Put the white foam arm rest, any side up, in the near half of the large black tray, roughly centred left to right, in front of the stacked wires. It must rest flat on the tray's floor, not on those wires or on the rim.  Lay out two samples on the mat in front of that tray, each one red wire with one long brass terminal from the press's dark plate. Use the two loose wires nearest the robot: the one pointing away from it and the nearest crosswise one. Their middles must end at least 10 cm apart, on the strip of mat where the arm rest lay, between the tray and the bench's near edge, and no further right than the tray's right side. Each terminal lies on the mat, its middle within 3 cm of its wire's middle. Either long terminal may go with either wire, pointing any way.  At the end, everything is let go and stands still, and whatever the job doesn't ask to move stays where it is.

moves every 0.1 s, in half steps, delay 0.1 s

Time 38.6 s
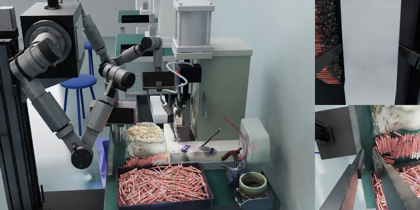C523 R461678576501597526600500493015e439658522 L501692679502597475400500493089e444649722

L500502500500500500489
L500500500500500500489
L500500500500500500489
L500500500500500500489
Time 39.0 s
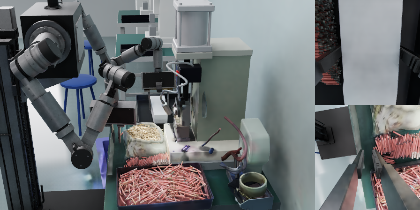C523 R461678576501597526600500493015e439658522 L501692680502597475400500493076e444649722

L500500500500500500489
L500500500500500500489
L500500500500500500489
L500500500500500500489
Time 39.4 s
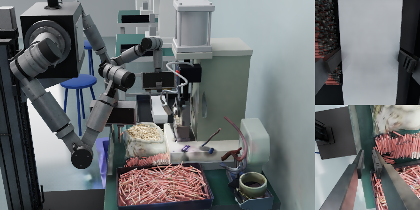C523 R461678576501597526600500493015e439658522 L501692680502597475400500493068e444649722

L500500500500500500495
L500500500500500500495
L498490500500500500495
L498480502500500500505
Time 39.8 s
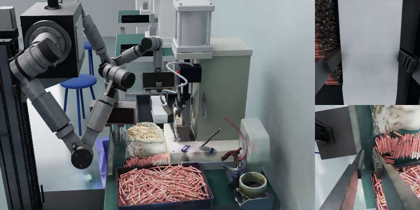C523 R461678576501597526600500493015e439658522 L501692680502597475400500493068e443649723

L485484519
L474490532
L476502532
L482510525
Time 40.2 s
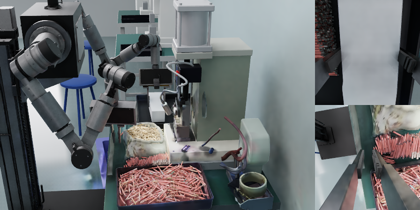C523 R461678576501597526600500493015e439658522 L498689684502597476400500493068e442650725

L489516513
L496518504
L500510500500498500520
L500502500500498500520
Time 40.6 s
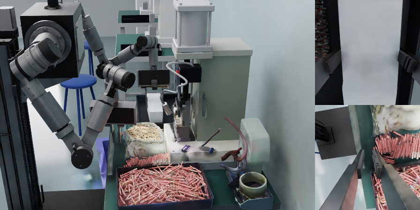C523 R461678576501597526600500493015e439658522 L496692686502597475400500493075e439651727

L500500500500500500512
hold
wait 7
L500486500
L500470502
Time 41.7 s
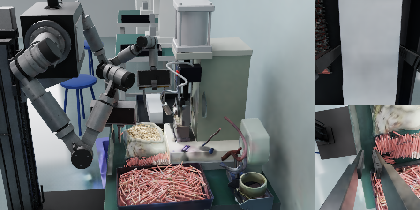C523 R461678576501597526600500493015e439658522 L496692687502597476400500492087e440651726

L500438506
L500408506
L501402510
L501400514
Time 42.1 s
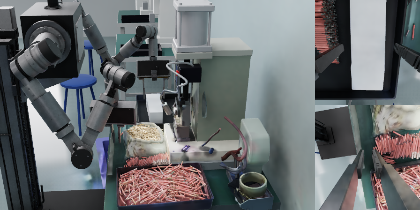C523 R461678576501597526600500493015e439658522 L495677688501597476400500492087e445647725

L501430510
L502458506
L502480504
L502494500e505494510
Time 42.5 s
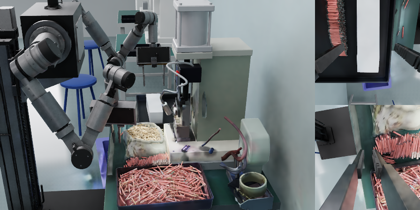C523 R461678576501597526600500493015e439658522 L496664690502597476400500492087e452641723

Le501496510
hold
hold
hold
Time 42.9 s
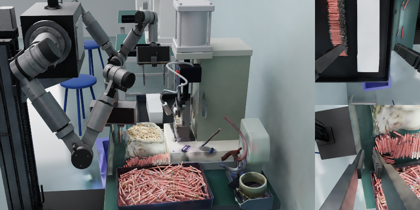C523 R461678576501597526600500493015e439658522 L496664690502597476400500492087e453640724

hold
hold
hold
hold
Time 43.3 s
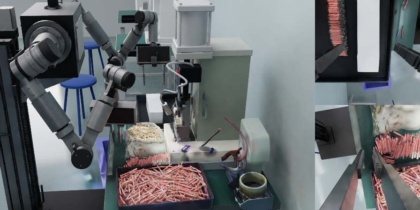C523 R461678576501597526600500493015e439658522 L496664690502597476400500492087e453640724

hold
hold
hold
hold
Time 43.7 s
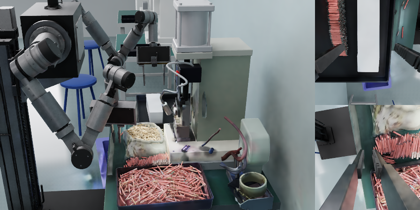C523 R461678576501597526600500493015e439658522 L496664690502597476400500492087e453640724

hold
hold
hold
hold
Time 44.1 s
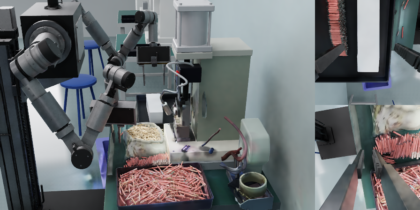C523 R461678576501597526600500493015e439658522 L496664690502597476400500492087e453640724

done
